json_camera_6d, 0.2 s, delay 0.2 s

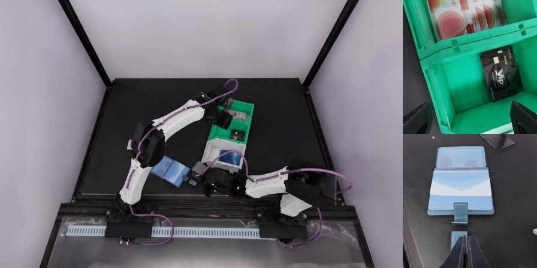R -20 184 931, -69 -6 72, 51 -74 43, 0. L 92 -55 1002, 35 22 91, 84 37 -41, 65. Camera 965, -2 -51 -86
{"right": {"position": [-0.020, 0.184, 0.931], "rotation": [-0.513, -0.668, -0.539, 0.514, -0.742, 0.430], "gripper": 0.000}, "left": {"position": [0.092, -0.055, 1.002], "rotation": [0.424, -0.904, 0.055, 0.836, 0.368, -0.407], "gripper": 0.065}}

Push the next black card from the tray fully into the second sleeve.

{"right": {"position": [-0.020, 0.184, 0.931], "rotation": [-0.513, -0.668, -0.539, 0.514, -0.742, 0.430], "gripper": 0.000}, "left": {"position": [0.150, -0.042, 1.039], "rotation": [0.200, -0.972, 0.121, 0.946, 0.160, -0.282], "gripper": 0.064}}
